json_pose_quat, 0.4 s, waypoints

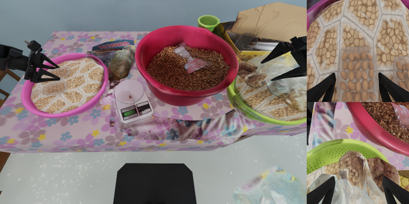R 538 -386 217, 7 49 -87, 96 19 18, 70. L 596 437 129, 24 -63 -74, -93 -36 0, 63. Base. Camera 219 24 529, 51 -1 -86, 0 -100 1
{"right": {"position": [0.538, -0.386, 0.217], "rotation": [0.129, -0.596, -0.761, -0.221], "gripper": 0.070}, "left": {"position": [0.596, 0.437, 0.129], "rotation": [0.205, 0.769, -0.528, 0.297], "gripper": 0.063}, "base": [0.000, 0.000, 0.000]}

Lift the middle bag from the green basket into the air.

{"right": {"position": [0.533, -0.389, 0.197], "rotation": [0.170, -0.593, -0.769, -0.168], "gripper": 0.071}, "left": {"position": [0.598, 0.432, 0.169], "rotation": [0.215, 0.772, -0.511, 0.312], "gripper": 0.064}, "base": [0.000, 0.000, -0.003]}
